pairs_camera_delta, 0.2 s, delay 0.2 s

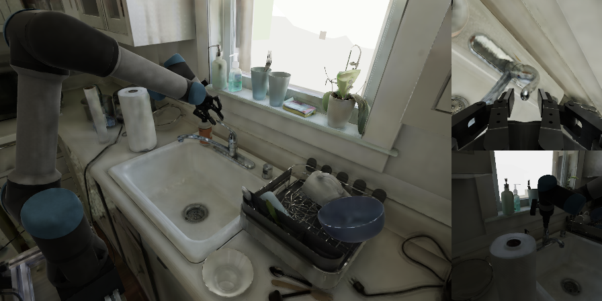R -39 -137 1070, 57 72 41, 82 -44 -37, 32. Camera 665, 1 -84 -54

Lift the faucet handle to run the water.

position x=+32 y=-3 z=-6 rotation rx=-0.2 ry=-0.1 rz=+0.3 grip=+1
